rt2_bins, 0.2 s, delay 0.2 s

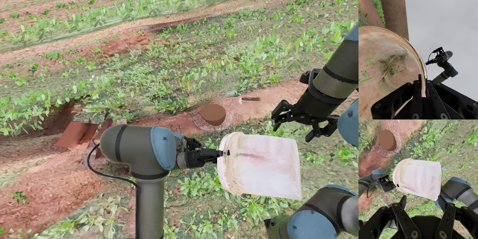R 240 -303 415, -7 17 -98, -51 -85 -11, 87. L 286 -141 249, -18 -87 46, 3 46 89, 8. Camera -6 8 909, 60 2 -80, -12 -99 -12

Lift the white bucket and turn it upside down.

0 130 136 126 128 128 128 1 131 136 125 125 129 127 254
